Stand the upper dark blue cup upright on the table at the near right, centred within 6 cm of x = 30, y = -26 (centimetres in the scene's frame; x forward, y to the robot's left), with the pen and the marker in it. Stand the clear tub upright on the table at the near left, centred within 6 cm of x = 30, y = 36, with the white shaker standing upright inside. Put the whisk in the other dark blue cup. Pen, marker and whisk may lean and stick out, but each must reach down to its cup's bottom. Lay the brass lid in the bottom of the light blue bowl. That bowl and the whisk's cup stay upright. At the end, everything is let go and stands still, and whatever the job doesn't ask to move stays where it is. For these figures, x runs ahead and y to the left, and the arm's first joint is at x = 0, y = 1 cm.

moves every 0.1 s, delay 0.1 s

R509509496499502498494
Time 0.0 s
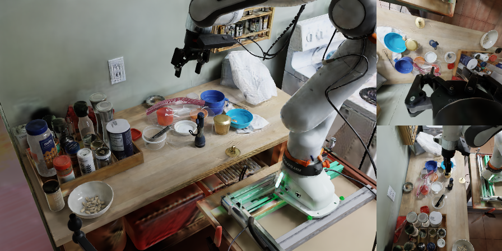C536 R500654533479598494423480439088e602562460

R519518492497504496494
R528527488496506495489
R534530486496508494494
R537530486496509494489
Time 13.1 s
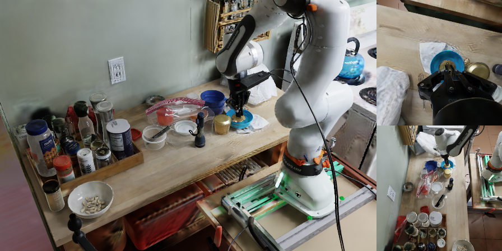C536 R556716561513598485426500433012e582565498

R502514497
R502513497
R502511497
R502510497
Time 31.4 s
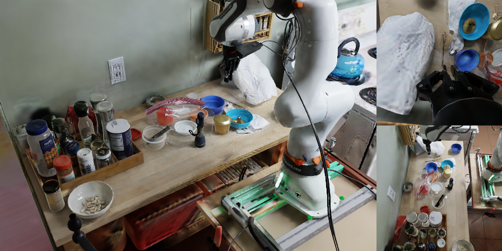C536 R547699605498600497431497428020e580571510

R502500499500501495500
R502500499500501495500
R503498499501501495500
R504495499501501496500
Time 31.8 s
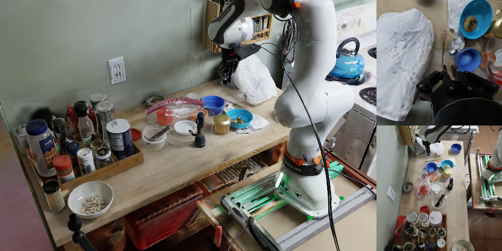C536 R546702606499600497431497428020e579572512

R505493498501501496500
R506491498500501496500
R506490497500502496500
R506490497500502496500
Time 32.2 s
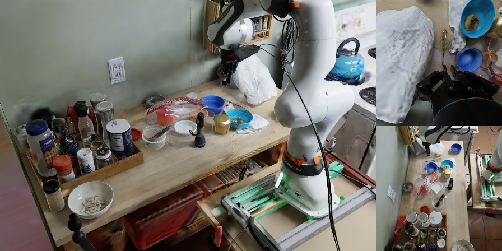C536 R546702606499600498431498428020e578573512

R506491496500501496500
R505492495499501497500
R505492494
R504494495
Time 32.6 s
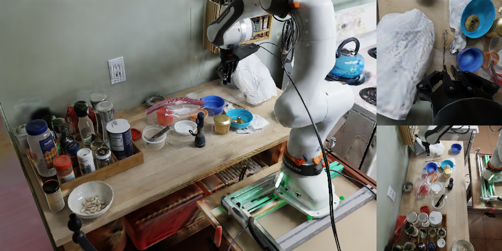C536 R546701606502600498430500429020e578572512

R503496497
R502498498
R501501498
R500502498
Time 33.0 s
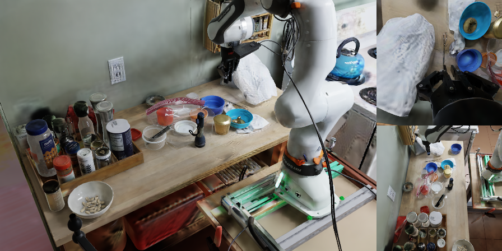C536 R547700606503600497430500429020e578572511

R500502499
R500502499
R500502499
R500502499
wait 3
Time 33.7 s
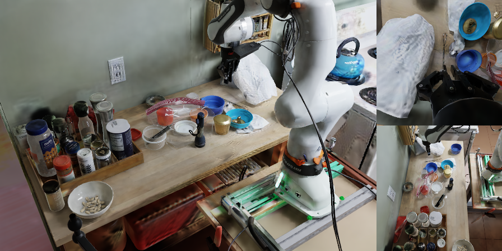C536 R547700605503600497430500429020e578572512

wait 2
R499512501
R499524502
R498536503
R498545504
R497547505
R496544506
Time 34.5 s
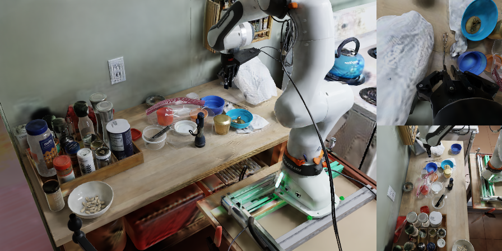C536 R548710604503600497430500429020e577575515

R496535506
R495529506
R495523506
R494520506
